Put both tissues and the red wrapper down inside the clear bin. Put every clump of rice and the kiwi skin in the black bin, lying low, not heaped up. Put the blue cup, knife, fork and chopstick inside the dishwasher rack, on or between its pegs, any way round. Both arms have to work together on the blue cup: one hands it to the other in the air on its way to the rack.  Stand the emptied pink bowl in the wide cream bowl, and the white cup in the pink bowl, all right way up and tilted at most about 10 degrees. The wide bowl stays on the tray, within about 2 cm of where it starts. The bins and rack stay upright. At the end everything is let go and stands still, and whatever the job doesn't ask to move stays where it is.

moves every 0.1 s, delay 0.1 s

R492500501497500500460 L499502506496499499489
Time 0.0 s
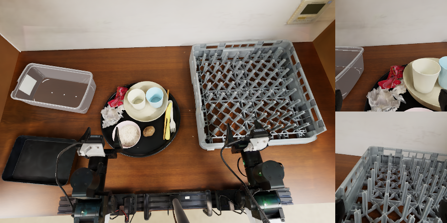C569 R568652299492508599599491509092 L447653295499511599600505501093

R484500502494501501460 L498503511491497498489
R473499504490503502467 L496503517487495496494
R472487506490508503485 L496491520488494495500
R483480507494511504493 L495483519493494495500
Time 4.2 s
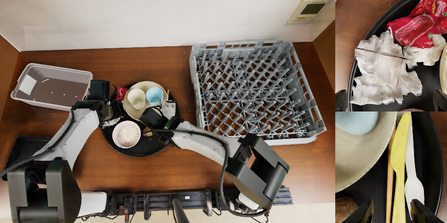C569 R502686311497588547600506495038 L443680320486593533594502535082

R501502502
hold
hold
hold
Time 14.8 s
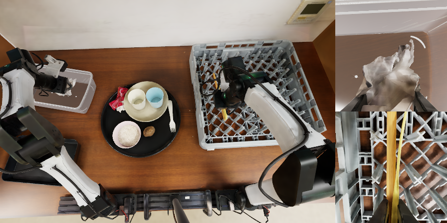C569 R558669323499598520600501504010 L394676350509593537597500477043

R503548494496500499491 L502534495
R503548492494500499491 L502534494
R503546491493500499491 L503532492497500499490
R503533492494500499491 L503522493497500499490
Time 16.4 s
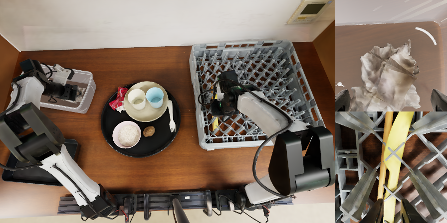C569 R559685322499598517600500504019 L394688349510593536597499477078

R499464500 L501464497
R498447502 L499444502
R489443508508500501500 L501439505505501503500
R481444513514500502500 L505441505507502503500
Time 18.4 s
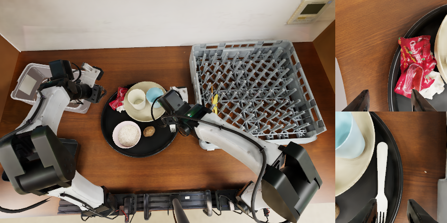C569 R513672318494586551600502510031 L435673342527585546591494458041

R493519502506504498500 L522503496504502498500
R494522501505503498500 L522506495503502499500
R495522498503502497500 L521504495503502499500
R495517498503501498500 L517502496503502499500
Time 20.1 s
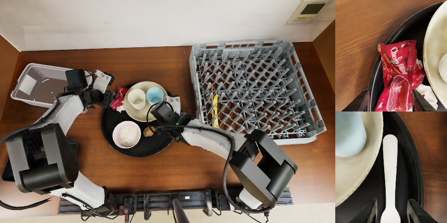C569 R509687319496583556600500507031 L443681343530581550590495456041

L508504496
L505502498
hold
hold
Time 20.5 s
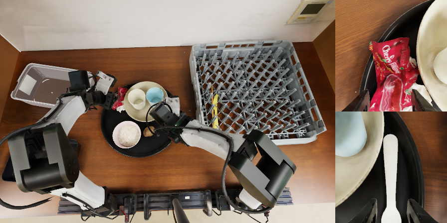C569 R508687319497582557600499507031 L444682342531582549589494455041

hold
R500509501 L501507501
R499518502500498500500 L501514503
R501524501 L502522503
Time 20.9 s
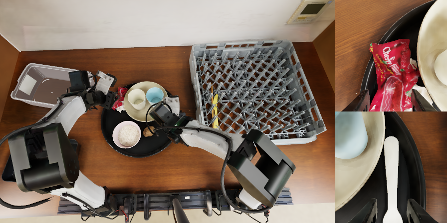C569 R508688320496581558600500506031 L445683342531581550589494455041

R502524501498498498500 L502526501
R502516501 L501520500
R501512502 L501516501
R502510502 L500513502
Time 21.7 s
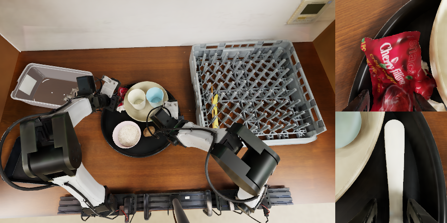C569 R507697320496582558600499507031 L446693344531581549589494454041

R503502502 L500511500
R503502502 L500512499
R503502501 L500509498
R503502501 L500506498
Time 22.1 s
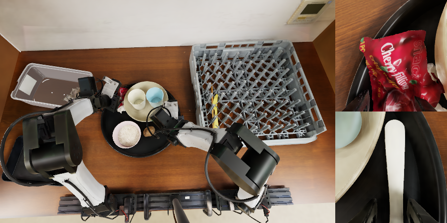C569 R507697320496581558600499507031 L446695344531581550589494454041

R503502502 L499504499
R503502502 L499503499
R503502502 L499503499
R503502502 L499503499
R503502501 L499503499
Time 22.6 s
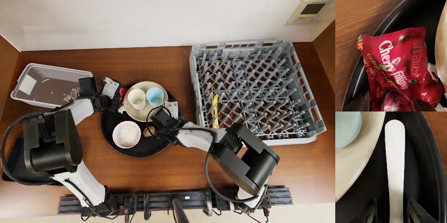C569 R507697320496581558600499507031 L446696344532581549589493454041

R501502500 L499502499
R501502500 L499502499
R501502500 L499502499
L499502499
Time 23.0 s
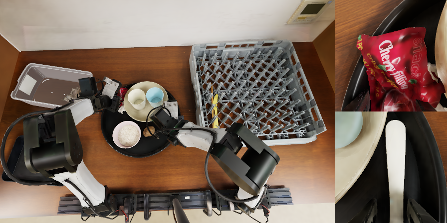C569 R507697320496581558600499508031 L446696344532581549589493454041

R501502500 L498502499
R501502500 L498502500
R501502500 L498502500
R501502499 L498501500
R501502499
R501502499
R501502499
R501502499
R501502499
R501502499
R501502499
R501502499 L499502500
R501502499 L499503500
R501502499499500500468 L497503501499500501478
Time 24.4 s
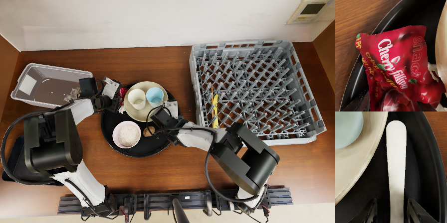C569 R507697320496582558600499509031 L446697344532581549589493454041

R501502499499500500468 L496503501499500501478
R502502499500500499488 L497501502500501500489
R502502499500500499488 L497501502500501500494
R505493499500500499488 L494491504500501500494
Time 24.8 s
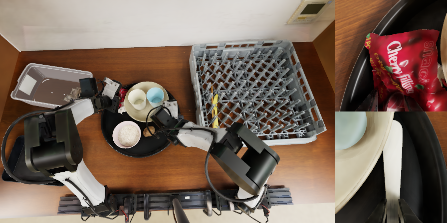C569 R507697320495582558600500509013 L446697344531582549589494455025

R507484498 L491482505500501500494
R510471497 L488461509502501500504
R510458498 L484441514505501500500
R508442501 L480430519508496501500
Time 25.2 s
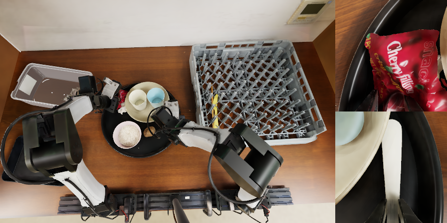C569 R509696319497584555599497510013 L445696341532586541589489455025

R505430506503501503490 L478425522512491502500
R507429511502501505490 L477438518511486502500
R510430516503502507490 L476454512507482501500
R515439514501502507490 L475464509505481500500
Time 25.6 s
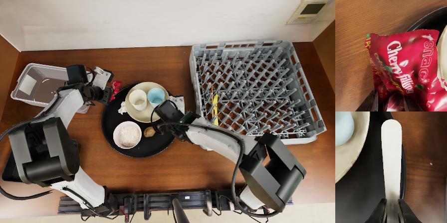C569 R515682317501587549599494509013 L441681346527584547592492462025

R520447511500501506490 L473466509505480500500
R522450511499500505490 L471463510506480501500
R525450510499499505490 L469460511506480501500
R513457511503499506490 L476463510506485501500
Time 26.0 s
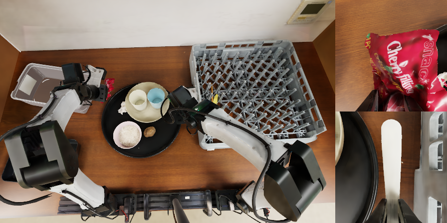C569 R526673318502591542600495505013 L435678346518585550597492479025

R515460510503498506490 L475464509507485501500
R522461508501499504490 L473465509507484502500
R531458509500499503490 L469463509506481502500
R518461510503499504490 L474464509507485502500
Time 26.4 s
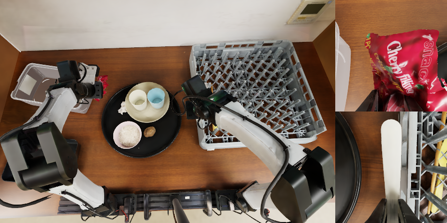C569 R535668318502593535600497504013 L430676348510585551599493493025

R519463510504498504490 L473465508507485502500
R525466507501498504490 L471466507506484502500
R534464508500499503490 L466463509507482502500
R522465509504498503490 L473467508507486502500
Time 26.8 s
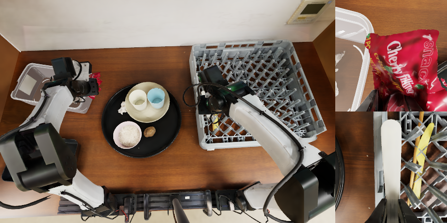C569 R545663319501596529600498503013 L424672349501585553600494507025

R521468509504497503490 L473470507506485501500
R527472507502498503490 L471472506505484501500
R536473508500499502490 L466471508505481502500
R524475508503498502490 L472477506504485502500
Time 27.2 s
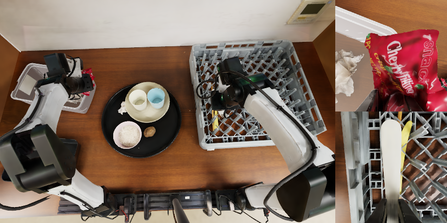C569 R556660320500597524600499501013 L418668351494584554598494520025

R522483509502497501490 L470481505503484501500
R527491507500497501490 L466485504502482501500
R530493507 L465485505503481501500
R522500507501498500490 L459484505503478501500
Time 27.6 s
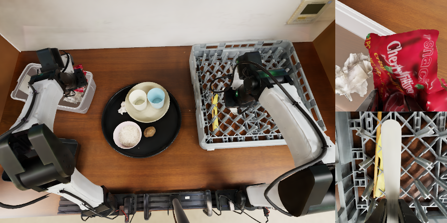C569 R566659321499598522600501500013 L411664352485583553594495534025

R512505506501497500490 L455484506502475501500
R504504505501497500490 L450484506503472501500
R502502501 L448485506503471502500
L449486504503470502500
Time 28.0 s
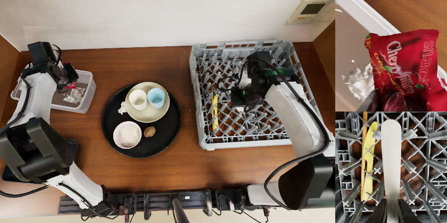C569 R571661322499598521600500502013 L400663354473584548584496555025

R499497500 L449487504503470502500
R500497500 L450490503503470502500
R500497500 L450491503504470503500
R500496501 L463492501504477503500
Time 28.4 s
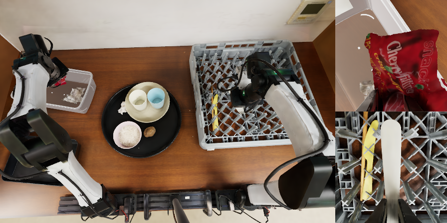C569 R571661322499598520600500503013 L387662357461584538566497575025

R500496501 L467494500504481503500
R500496501 L469494499503484502500
R500496501 L468495500503485502500
R500496501 L470496499502486502500
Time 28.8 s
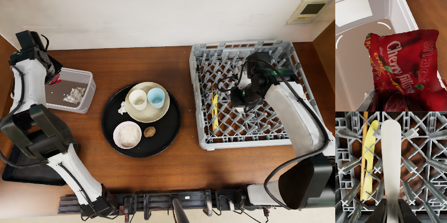C569 R571661322499598520600500503013 L379663358454583531552497585025

R500496501 L475496498502489502500
R500496501 L480496499503492503500
R500497501 L483497498502494503500
R500497501 L484498498502495502500
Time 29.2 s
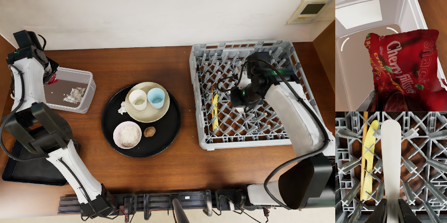C569 R571661322499598521600500503013 L375665358452584527545497589025

R500497501 L484501499502495502500
R500497500 L484501499502495502500
R500497500 L484498499503495503500
R500497500 L486495500503496503500
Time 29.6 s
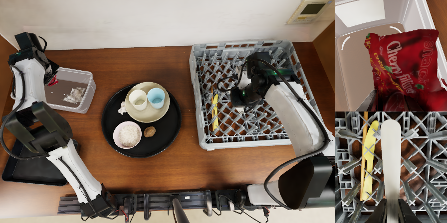C569 R571661322499598521600500503013 L374668358452584525543498590025

R500497500 L487494498502497503500
R500497500 L488494497502497502500
R500497500 L489494497502497502500
R500497500 L489495497501497502500
R500497500 L489495497501497502500
R500497500 L489495497501497502500
R500498500 L489495497501497502500
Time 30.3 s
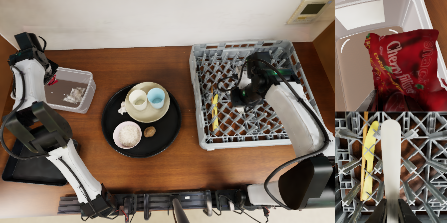C569 R571661322499598521600500503013 L373667359451583526542497591025

L489495497501497502500
L491495498501498502500
L494495499
L497496501
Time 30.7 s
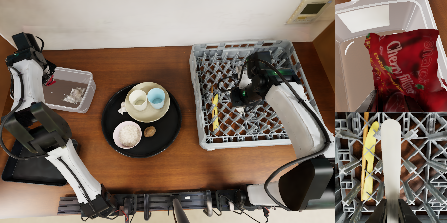C569 R571661322499598522600500503013 L371667358449582525540497592025

L499496502
L499497501
L500498501
hold
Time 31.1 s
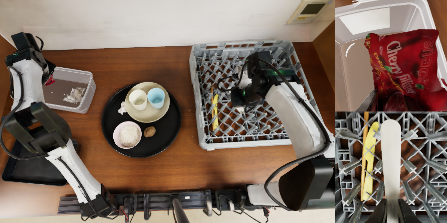C569 R571661322499598522600500503013 L370667358449582525540497592025

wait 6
R501509500 L500510501
R503519501 L500521500
R504531498499499500490 L501538497
R504538497 L504549493497500498500
R502538495497499500490 L504545493497500498500
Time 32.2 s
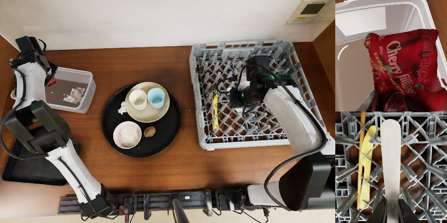C569 R572666324499597525600500503013 L369672360447580528540494592025

R501540495496499500490 L504547492496500498500
R501543495496499500490 L503551492496500498500
R501539494495499500490 L504546491496500498500
R500536492493499500490 L505543490495500497500
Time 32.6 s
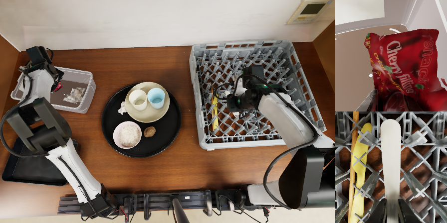C569 R572676324499596527600500503013 L370684360447580528540494592025

R500533495494499500490 L504537491496500498500
R500526496495500500490 L503526493497500498500
R500520493495500500490 L503520492497500498500
R500514495496500501514 L503514492497500498526
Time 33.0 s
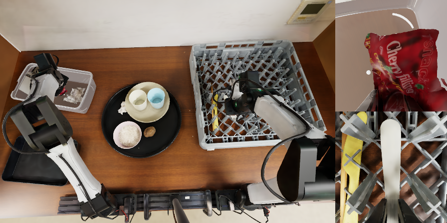C569 R572683324499597526600500504013 L370692359448581527540495592025

R500512496496500500509 L503512493497500499526
R500511496496500500506 L503512493497500499515
R500511496496500500500 L503512492497500498500
R500511496496500500500 L503512493497501498500
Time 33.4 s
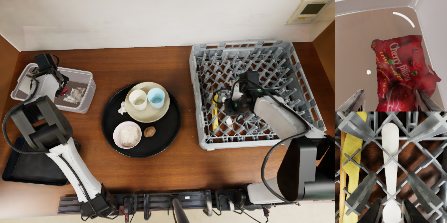C569 R572683323499597526600500504021 L370692359447581527540495592049

R500511496496500500500 L503512493498501498500
R500511496496500500500 L503512493
R500511496496500500500 L504512492497500498500
R500510496496500500500 L504511493497501498500
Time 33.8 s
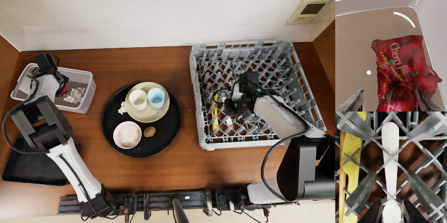C569 R572684323499597525600500504021 L370692359447581527540495592049

R500497497 L504500493497501498500
R500486497 L504490493497501498500
R500467499499500501500 L503468495
R500450503500500502500 L500443500
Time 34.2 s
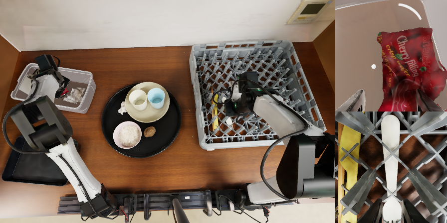C569 R572683321499598520600501504021 L371693357449583523540499592049

R499443507502501506500 L499427505505502502500
R499441514505502510500 L500421506507503503500
R497445513503502516540 L506429503507509503500
R495450510501502520540 L511440501507516502500
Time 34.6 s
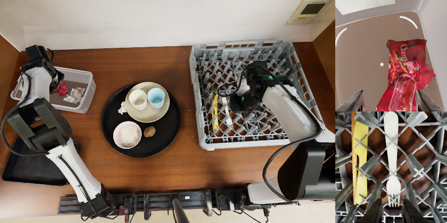C569 R573671320493599513600507500031 L371680356450584522540500592049

R487458508500502523540 L518456496505522501524
R481468505497502524532 L522470493502527500524
R472470501495502525520 L526481490500529499512
R468467499496502525505 L528483490500531499500
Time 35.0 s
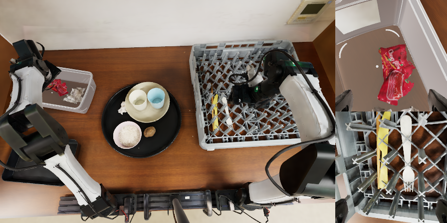C569 R571659320473596510596528495089 L374668356453581535556497583073

R465461499497503524500 L529482491501530500500
R465458498497504523500 L529480492502530500500
R471466501498504519500 L525481494503524500500
R471466500497504518500 L527483493503525500500
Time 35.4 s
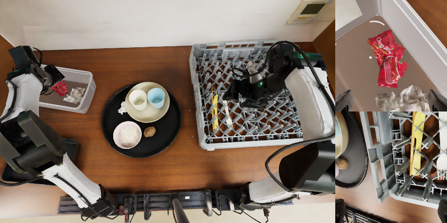C569 R562650318452588505587548490091 L380667353464582544575497567073

R470463497496504518500 L529484492503526500500
R475468499498503515500 L525486492503522500500
R477472500499502512500 L527484493504523500500
R478474498498501511500 L530484491503526500500
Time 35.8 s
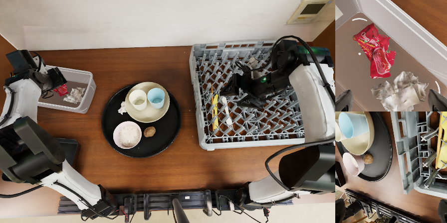C569 R556642316440580504578560484091 L386665351473582551586497551073

R482479499499500508500 L535484489503529500500
R487485502501500506500 L537484488504531500500
R490491502501500504500 L539486487504532500500
R491492501 L540488486504532499500
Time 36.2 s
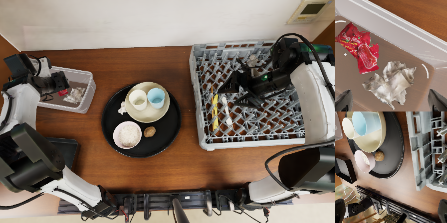C569 R553638316435576504574564482091 L393664348486581556596496529073

R492493500 L541490486504533499500
R492493500 L541490486504533499500
R493493500 L542490486504533499500
R493493500 L542489486505533499500
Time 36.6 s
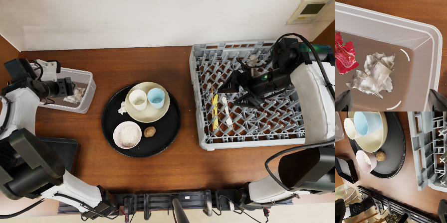C569 R553637316435575504574565481091 L402664344503582557600495501073

R493493500 L542490486506532499500
R493493500 L542490486507532499500
R493493500 L543492486506533499500
R494494501 L544492487506533499500
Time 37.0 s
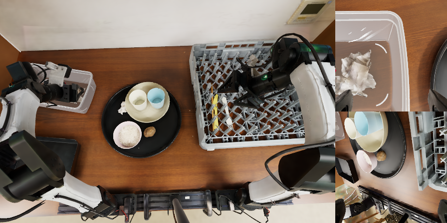C569 R553637316434575504573565481091 L410664340520582554596494474073

R496495501 L543492488507533499500
R498497500 L543493490508533499500
R498498500 L544495492508533499500
R499498500 L543497493508533498500
